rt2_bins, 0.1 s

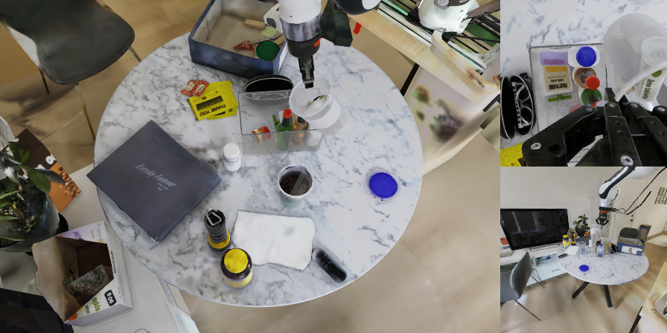R 658 -16 299, -10 21 -97, 66 75 10, 5. Camera 1200 360 1094, -30 -33 -89, -74 67 0

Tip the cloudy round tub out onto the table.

0 121 129 127 131 133 123 254
